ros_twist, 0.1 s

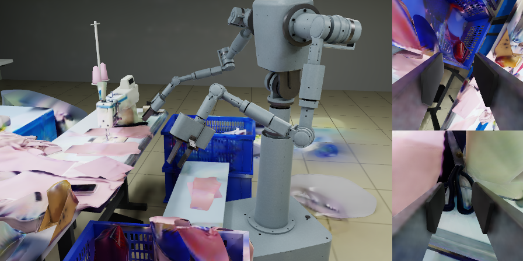R 522 -709 361, 65 -9 -75, -14 -99 1, 36. L 551 298 505, 53 5 -85, 84 9 53, 39. Base. Head -30 52. Camera 822 1525 1088, -26 -90 -34, -96 28 0

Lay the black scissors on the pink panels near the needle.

right_twist: {linear: {x: 0.043, y: 0.009, z: -0.020}, angular: {x: 0.02, y: -0.03, z: 0.06}}
right_gripper: {position: 0.034}
left_twist: {linear: {x: 0.000, y: 0.000, z: 0.000}, angular: {x: 0.00, y: 0.00, z: 0.00}}
left_gripper: {position: 0.040}
cmd_vel: {linear: {x: 0.000, y: 0.000}, angular: {z: 0.00}}
head: {pan: 0.00, tilt: 0.00}
